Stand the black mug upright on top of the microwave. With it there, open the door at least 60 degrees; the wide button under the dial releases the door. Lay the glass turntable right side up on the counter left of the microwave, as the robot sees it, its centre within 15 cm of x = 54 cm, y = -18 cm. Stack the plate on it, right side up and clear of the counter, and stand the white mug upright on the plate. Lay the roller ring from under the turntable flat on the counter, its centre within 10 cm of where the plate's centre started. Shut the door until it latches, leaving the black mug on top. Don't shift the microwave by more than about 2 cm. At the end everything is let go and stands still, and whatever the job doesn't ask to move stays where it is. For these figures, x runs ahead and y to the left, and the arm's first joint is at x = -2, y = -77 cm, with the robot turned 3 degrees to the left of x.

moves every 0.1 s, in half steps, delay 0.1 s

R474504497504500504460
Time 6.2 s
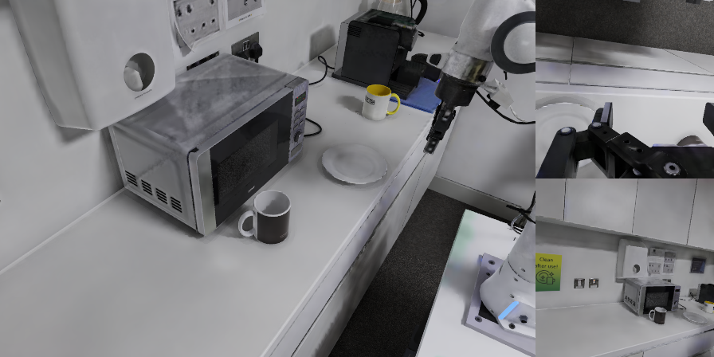C540 R594638440480597483461476411087e702573376

R448510493507498507460
R423516490511496511460
R405520485511496513467
R399520482511498513476
R399520482509500513486
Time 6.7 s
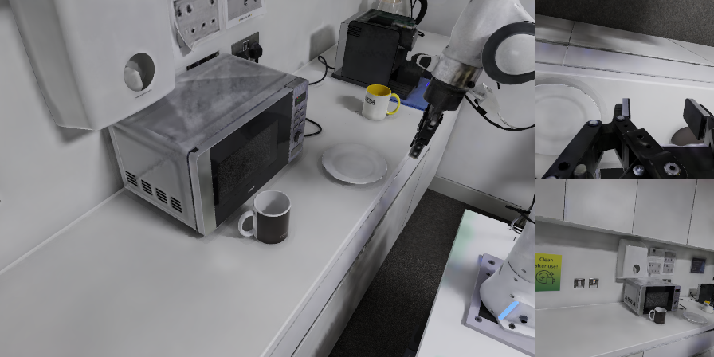C540 R585639439476596488465480409052e700571379

R399520484511500513495
R399520484511500515500
R399520484511498515500
R399520484509498515500
R399518484509498515500
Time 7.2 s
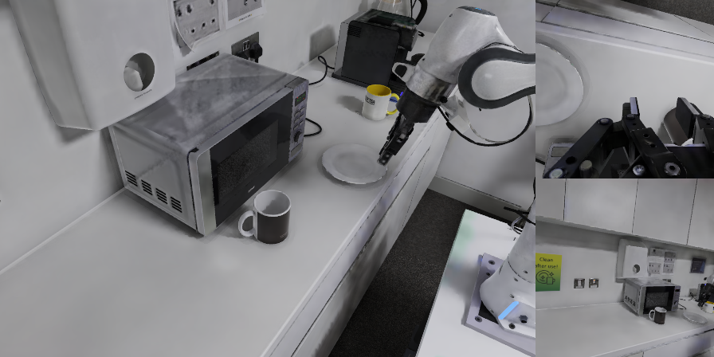C540 R567643437468595495468484406042e693566384

R399518484509500515500
R399518486511500515500
R397518486511500515500
R397516486511498515500
R395514486509498513500
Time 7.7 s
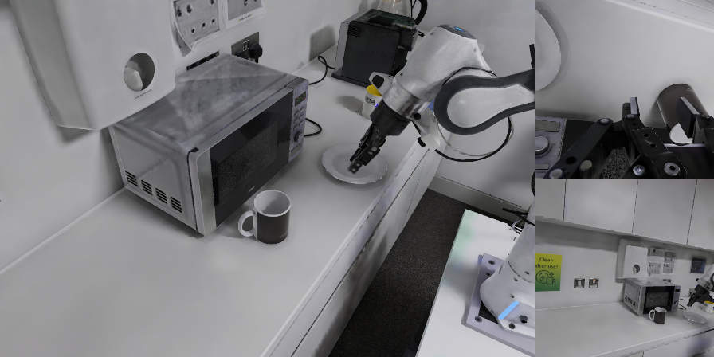C540 R550647434459591502472489405042e683561388

R393512485509498513500
R389512487509498515500
R389514487509498515500
R389516487509500515500
R417510490505500511500
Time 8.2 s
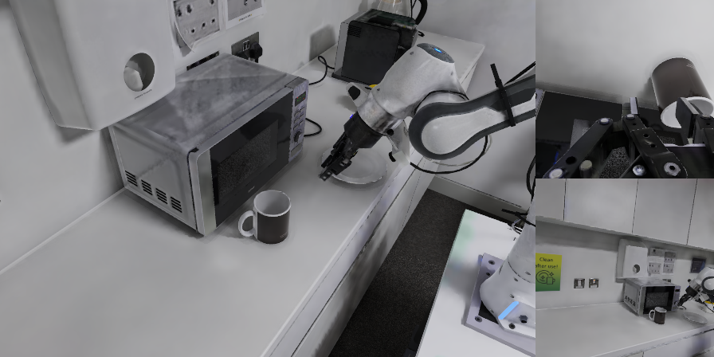C540 R532650432451587508475495403042e668557393

R422508492505500509500
R428504495505500509500
R430502495507500511500
R444502496505500509500
R452502499505500507500
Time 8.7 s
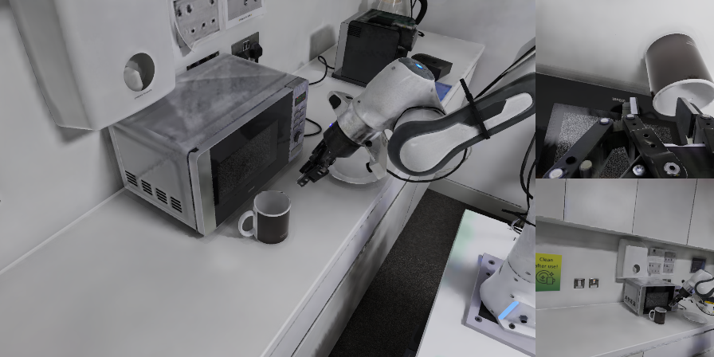C540 R521652430447584510477497403042e658556395

R457500504506500505500
R461496504506500505500
R463496504506502505500
R465498505504502504500
R467498505504502504500
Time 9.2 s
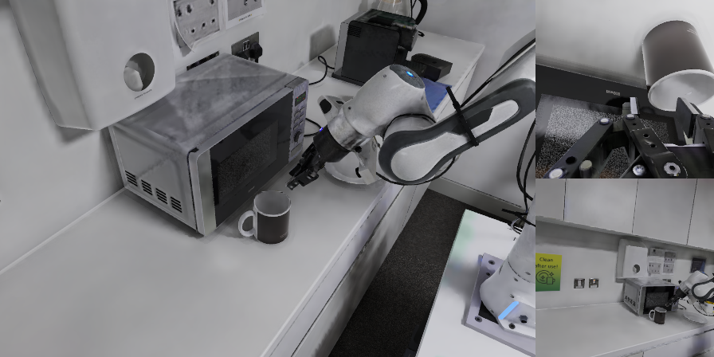C540 R516654429445583512478499403042e652556396

R467498505504502504500
R471496505504502504500
R477496506
R483494506
R487494507
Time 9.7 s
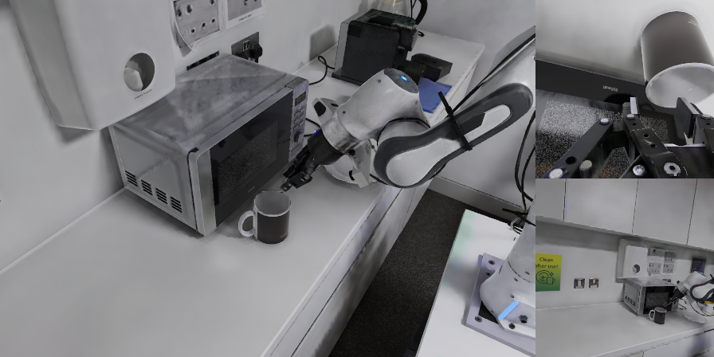C540 R513654428444582512477499403042e649556396

R489492507
R489492507
R489494505
R494498503
R496500502
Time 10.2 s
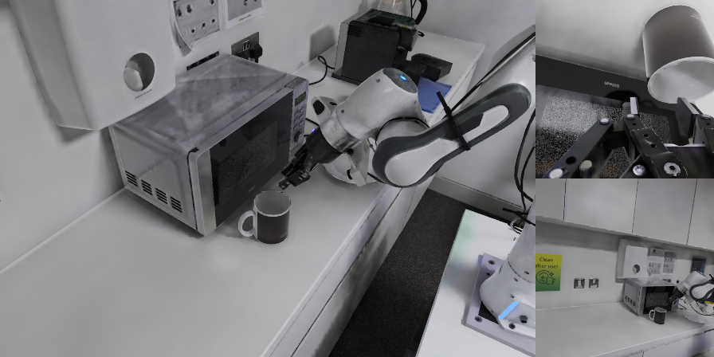C540 R512653429443581513477500403042e648556396

hold
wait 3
R492510503
R483520504
R473540507
R469550509
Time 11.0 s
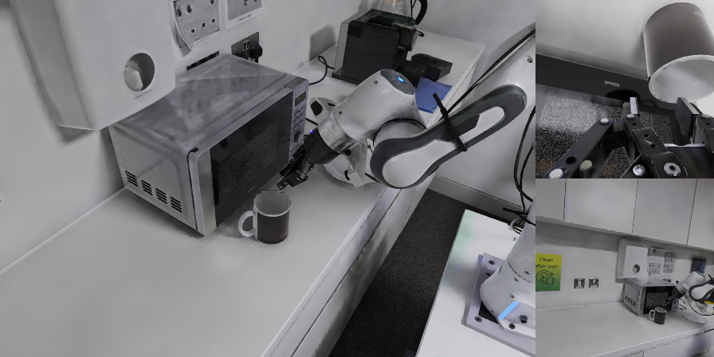C540 R510655429443581514477500403042e646556397

R471546509
R477544508
R483536504
R490532503
R492526501
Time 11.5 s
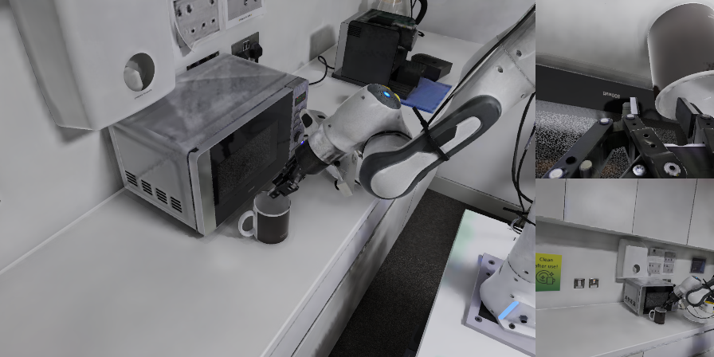C540 R506663431443581514477500403042e638558400

R496522502
R498518502
R498518502
R500518502
R500516500
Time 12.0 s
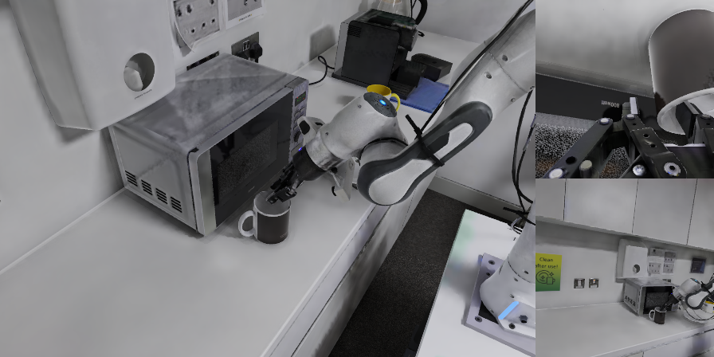C540 R506667431443581513477500403042e635559402

R502512502
R502506502
R502502502
hold
R502500502
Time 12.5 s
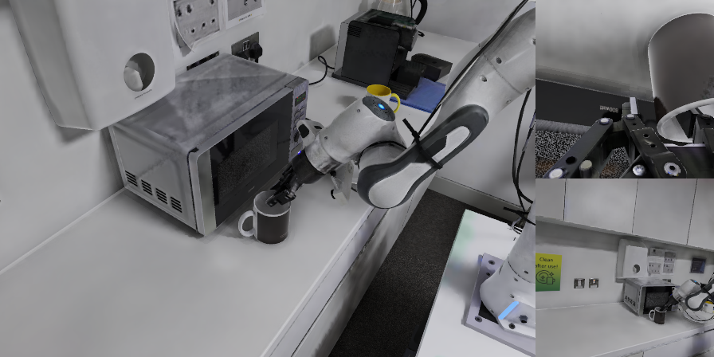C540 R505669430443581513477500403042e633559402

R504500504
R504500504
R504500504
hold
hold
hold
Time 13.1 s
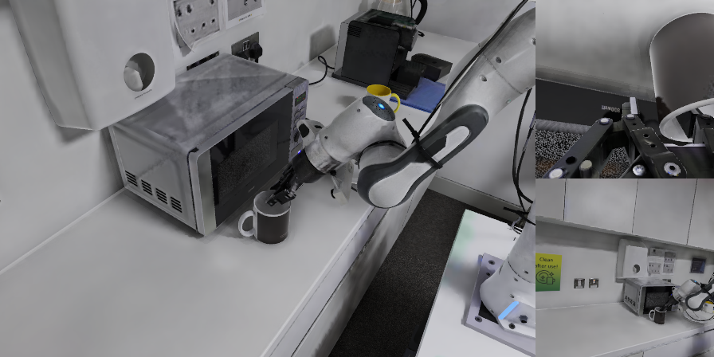C540 R506669431443581514476500403042e633559402

hold
hold
R502500498500498500460
R502500498500498500460
R502500498500498500460
R501500494500498500470
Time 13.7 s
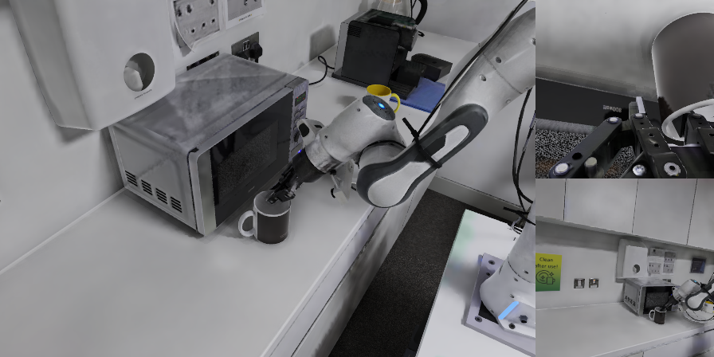C540 R506669432443581514477500403021e633559403

R501500494500500500479
R502500496500500500489
R502482496500500500490
R502466496500500500490
R506438501
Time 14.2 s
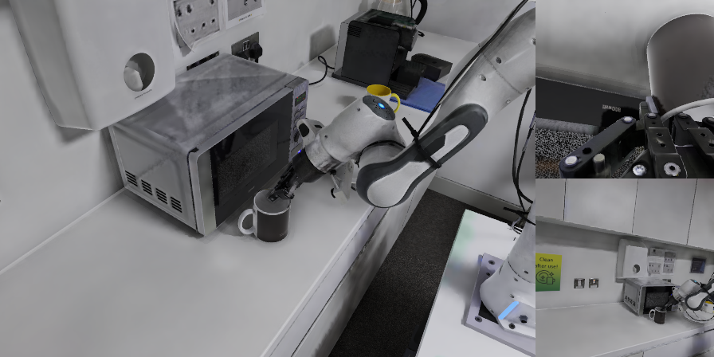C540 R505669431443581513477500403010e634559402

R509410507500502500490
R515390514500504500490
R518378520500506500490
R522378526500506498490
R523380532500508498490
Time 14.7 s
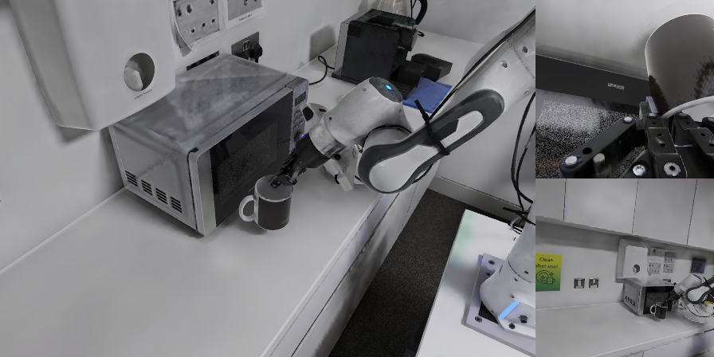C540 R507657433442580514476500403010e641557399

R525384535500508498490
R522386536500508498490
R522386536500510498490
R522386536498510498490
R522386538498510498490
